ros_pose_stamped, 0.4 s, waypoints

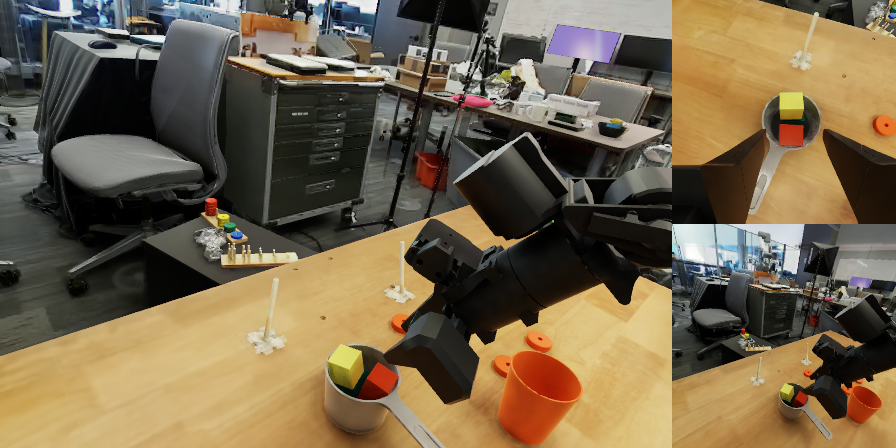R 575 257 125, 55 25 -80, 41 -91 -1, 51. Camera 384 551 414, 66 -61 -44, -62 -77 13
pose: {position: {x: 0.5750, y: 0.2572, z: 0.1254}, orientation: {x: -0.927, y: -0.198, z: -0.311, w: 0.070}}
gripper: {position: 0.0513}

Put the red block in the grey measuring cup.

pose: {position: {x: 0.5705, y: 0.2544, z: 0.1305}, orientation: {x: -0.926, y: -0.201, z: -0.311, w: 0.071}}
gripper: {position: 0.0860}
